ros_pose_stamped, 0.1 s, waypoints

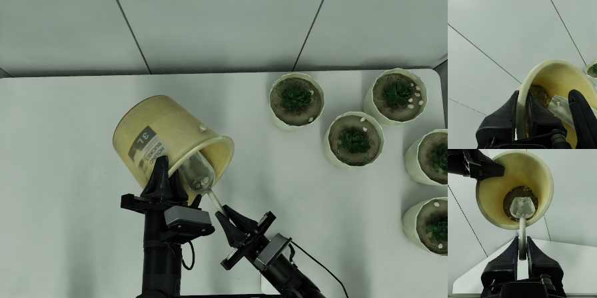R 338 -35 261, 77 62 12, 63 -71 -32, 11. L 420 52 432, 98 -8 -18, -19 -69 -70, 11. Camera 327 -33 1146, 16 -1 -99, -8 -100 0
right_pose: {position: {x: 0.3380, y: -0.0350, z: 0.2607}, orientation: {x: -0.651, y: -0.115, z: -0.656, w: 0.363}}
right_gripper: {position: 0.0113}
left_pose: {position: {x: 0.4204, y: 0.0519, z: 0.4317}, orientation: {x: -0.696, y: 0.327, z: -0.600, w: 0.221}}
left_gripper: {position: 0.0111}

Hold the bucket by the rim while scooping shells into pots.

right_pose: {position: {x: 0.3061, y: -0.0575, z: 0.2857}, orientation: {x: -0.748, y: -0.122, z: -0.564, w: 0.329}}
right_gripper: {position: 0.0000}
left_pose: {position: {x: 0.4300, y: 0.0461, z: 0.3917}, orientation: {x: -0.752, y: 0.317, z: -0.563, w: 0.130}}
left_gripper: {position: 0.0000}
